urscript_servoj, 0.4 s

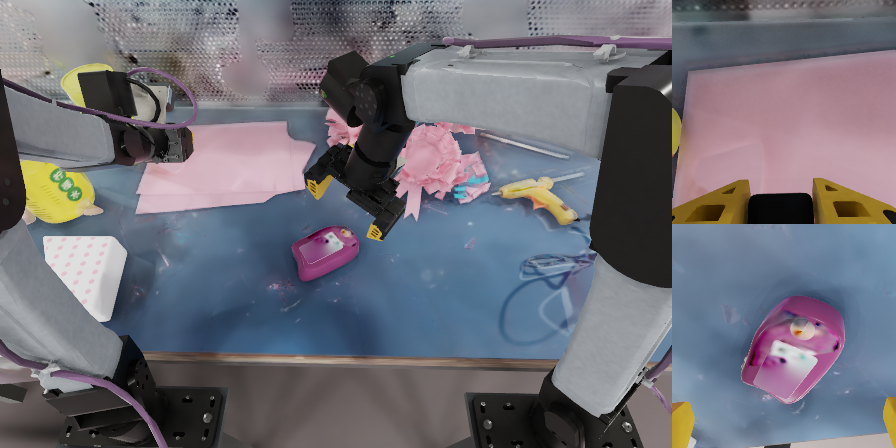R joints 39 107 84 -57 -12 73, 280 2 105, 1 28 -96, -55 -80 -24, 92. L joints 11 102 53 9 10 7, 462 330 86, 78 -2 -63, -2 -100 0, 28. Camera -77 3 562, 59 3 -81, 2 -100 -2
servoj([0.6759, 1.8646, 1.4665, -0.9875, -0.2123, 1.2783]) # right
rq_move(4) # right
servoj([0.1923, 1.7808, 0.9320, 0.1652, 0.1683, 0.1281]) # left
rq_move(179) # left

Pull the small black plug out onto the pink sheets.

servoj([0.6517, 1.6573, 1.3167, -0.7523, -0.2956, 0.6467]) # right
rq_move(0) # right
servoj([0.1896, 1.9500, 0.8868, 0.3747, 0.1060, 0.0861]) # left
rq_move(255) # left
